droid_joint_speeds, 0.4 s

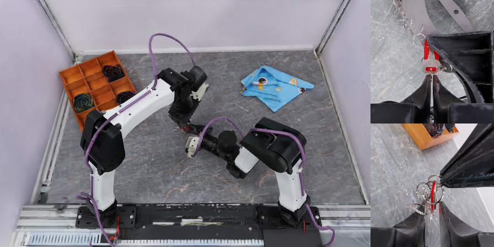R joints 46 116 29 84 -12 -45, 304 31 81, 53 85 -5, 63 -35 69, 16. L joints -42 113 102 -67 -3 -11, 293 46 132, 18 -10 -98, -51 -86 -1, 2. Camera -164 2 955, 49 4 -87, 1 -100 -4

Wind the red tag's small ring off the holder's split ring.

[0.00, 0.00, 0.00, 0.00, 0.00, 0.00, 0.82, 0.00, 0.00, 0.00, 0.00, 0.00, 0.00, 1.00]
